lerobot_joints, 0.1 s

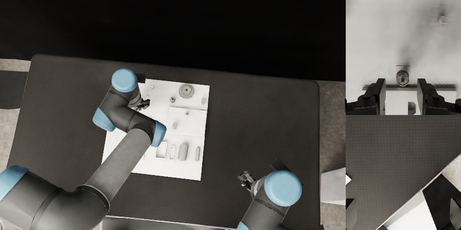R joints -205 -117 116 -89 -91 17, 323 -254 316, -2 -1 -100, -67 -75 2, 85. L joints -199 -62 101 -128 -90 -20, 610 179 64, -1 1 -100, 2 -100 -1, 31. Camera 246 -26 1381, 26 4 -97, 13 -99 0
{"right_j1.pos": -204.6, "right_j2.pos": -117.2, "right_j3.pos": 116.4, "right_j4.pos": -88.8, "right_j5.pos": -91.0, "right_j6.pos": 17.4, "right_grip.pos": 100, "left_j1.pos": -199.4, "left_j2.pos": -62.3, "left_j3.pos": 101.4, "left_j4.pos": -128.2, "left_j5.pos": -89.9, "left_j6.pos": -20.2, "left_grip.pos": 36}

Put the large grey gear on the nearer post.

{"right_j1.pos": -204.6, "right_j2.pos": -117.2, "right_j3.pos": 116.4, "right_j4.pos": -88.8, "right_j5.pos": -91.0, "right_j6.pos": 17.4, "right_grip.pos": 100, "left_j1.pos": -199.5, "left_j2.pos": -62.8, "left_j3.pos": 101.2, "left_j4.pos": -128.0, "left_j5.pos": -89.7, "left_j6.pos": -20.3, "left_grip.pos": 55}
